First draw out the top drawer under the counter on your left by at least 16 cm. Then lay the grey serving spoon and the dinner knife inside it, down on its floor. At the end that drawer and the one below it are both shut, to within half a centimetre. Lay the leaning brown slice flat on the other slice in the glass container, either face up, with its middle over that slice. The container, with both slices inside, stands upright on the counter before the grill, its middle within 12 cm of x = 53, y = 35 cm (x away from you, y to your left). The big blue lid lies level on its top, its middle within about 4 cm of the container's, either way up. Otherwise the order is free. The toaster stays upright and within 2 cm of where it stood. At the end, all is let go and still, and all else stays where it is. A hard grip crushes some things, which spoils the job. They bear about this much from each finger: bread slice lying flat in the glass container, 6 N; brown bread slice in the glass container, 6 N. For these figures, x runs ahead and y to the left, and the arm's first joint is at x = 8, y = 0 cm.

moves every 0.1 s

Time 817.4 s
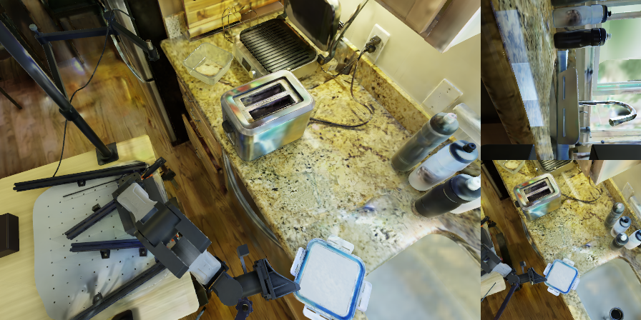C562 R540695257595504531506400495010

R493442563497499495491
R492440562496501494491
R490444559497502494491
R488447557498503495491
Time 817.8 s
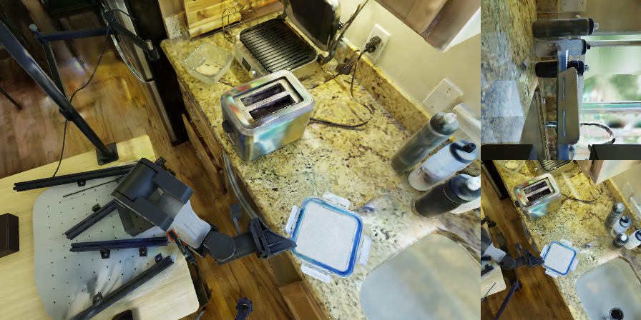C562 R537676281594500535501400499010

R488447556499504495491
R488447556500504495491
R488448556500504494491
R487449555501505494491
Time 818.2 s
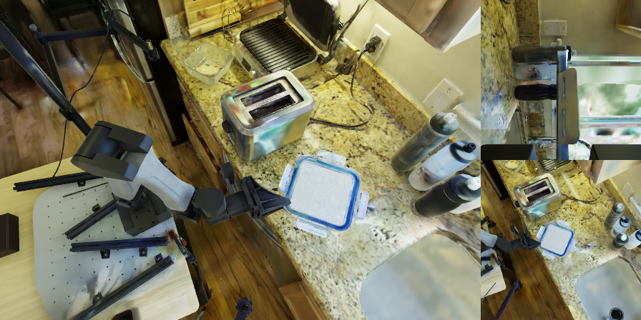C562 R532658304593497537496400501010

R486454554502505496491
R485457553503504497491
R481465553503502498491
R479473554503500500491
